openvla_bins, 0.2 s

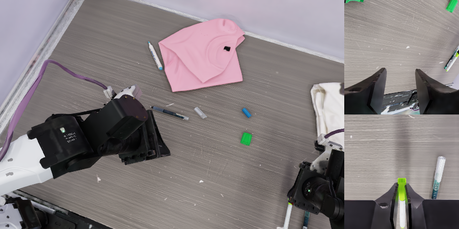R 302 196 655, 8 1 100, 94 33 -8, 11. L -35 85 609, 48 3 87, 85 -28 -46, 42. Camera 740, -1 -34 -94

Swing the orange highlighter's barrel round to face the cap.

128 130 135 128 127 127 0 112 113 138 121 112 128 123
